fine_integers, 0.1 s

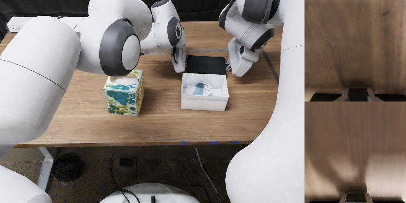R 644 -341 16, 4 37 -93, -99 13 1, 0. L 666 -158 19, -7 -36 -93, 99 -13 -2, 0. Camera -127 -16 695, 66 0 -76, -2 -100 -2
64424,-34063,1592,-18722,21341,3653,0,66597,-15776,1915,21602,18946,-4318,0

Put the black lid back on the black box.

64429,-33004,1617,-18679,21291,3655,0,66559,-17187,1685,21579,18849,-4229,0
